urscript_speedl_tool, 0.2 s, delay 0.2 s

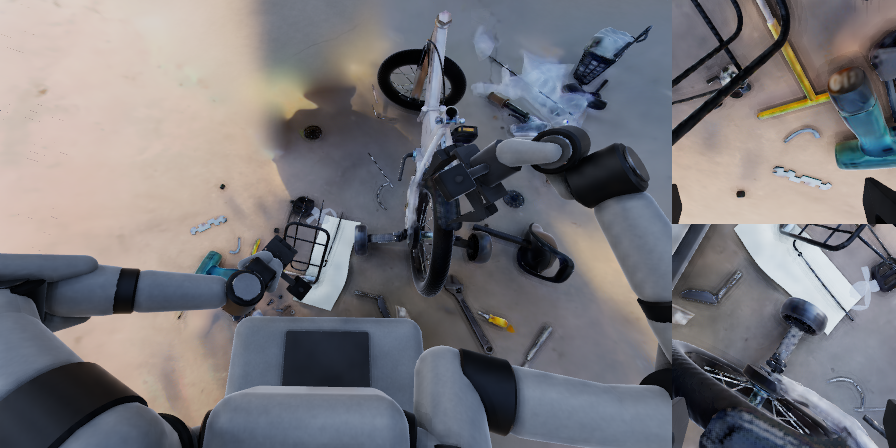R 189 464 274, -47 88 -2, -46 -22 86, 89. L -177 706 227, -20 93 31, -62 12 -78, 80. Camera 933, -1 90 43, 100 1 0

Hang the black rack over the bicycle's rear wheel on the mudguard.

speedl(in_tool([-0.027, -0.006, -0.016, -0.07, 0.37, 0.22]), a=5) # right
rq_move(2) # right
speedl(in_tool([0.032, -0.032, 0.034, 0.24, -0.31, 0.61]), a=5) # left
rq_move(29) # left
